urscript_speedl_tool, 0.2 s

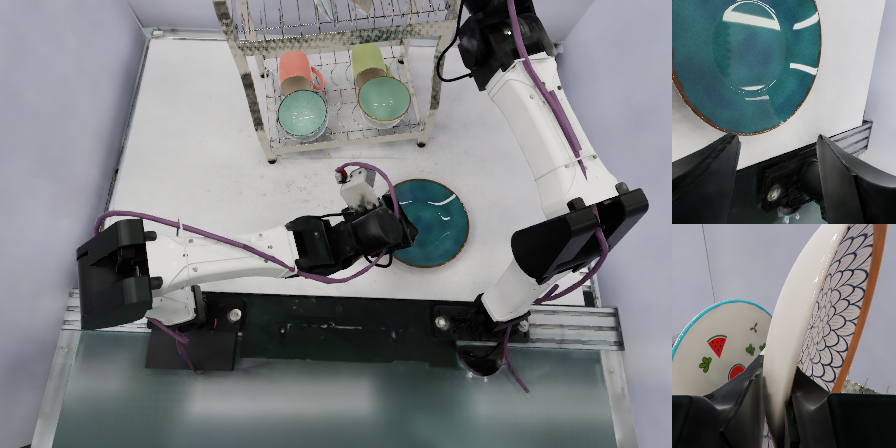R 63 312 532, -63 -31 71, 75 0 66, 11. L 120 683 197, 56 64 53, 73 -68 5, 60. Camera 827, 0 95 30, 100 0 0

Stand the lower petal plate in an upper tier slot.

speedl(in_tool([-0.027, 0.011, 0.011, -0.02, -0.09, 0.02]), a=5) # right
rq_move(255) # right
speedl(in_tool([0.000, -0.002, -0.002, 0.01, 0.00, 0.01]), a=5) # left
rq_move(89) # left
